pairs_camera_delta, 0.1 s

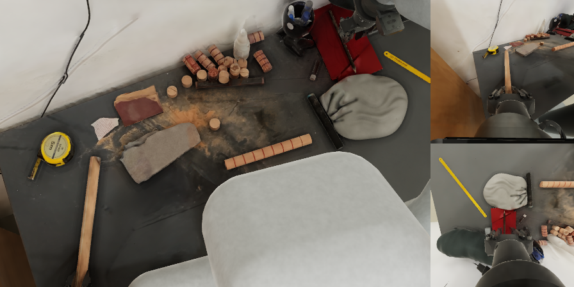R 304 -234 1400, -2 20 98, -94 33 -9, 31. L -284 276 1327, 4 -51 86, 100 6 -2, 23. Camera 1365, 0 -27 -96

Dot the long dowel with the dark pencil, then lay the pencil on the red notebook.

R: position x=+1 y=+2 z=+8 rotation rx=-0.5 ry=+0.2 rz=-0.1 grip=-1 | L: position x=+2 y=-3 z=-15 rotation rx=-0.1 ry=+0.0 rz=+0.1 grip=-23
